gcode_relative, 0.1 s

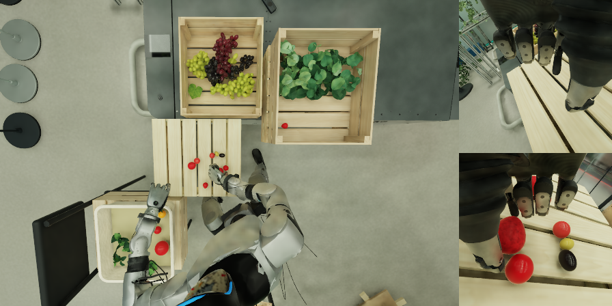R 140 -29 131, -6 -8 -99, 67 73 -10, 62, tips -14 54 143, -12 138 145, -20 81 88, -31 82 80, -48 89 77. L 212 191 258, -4 11 -99, 64 -76 -11, 45, tips 4 64 143, 3 124 144, 11 84 89, 24 88 82, 39 94 78. Camera 252 -172 987, -8 6 -99, -56 -83 0

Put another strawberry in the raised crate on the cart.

T1 G91 G1 X0.4 Y-0.6 Z0.1 A0.0 B0.0 C0.2 S45.8
T1 M100 (thumb) -1.4 3.9 -0.4
T1 M100 (index) -2.2 -5.0 0.1
T2 G91 G1 X0.0 Y0.0 Z0.0 A0.0 B0.0 C0.0 S48.6
